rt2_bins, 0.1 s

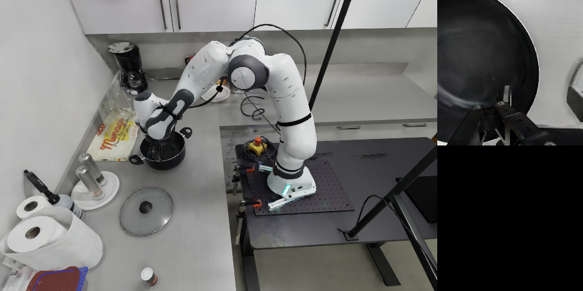R 592 -163 151, 0 0 -100, 0 100 0, 64. Camera 347 608 983, -5 -70 -72, -100 7 0

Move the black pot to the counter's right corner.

0 128 128 118 127 128 128 92
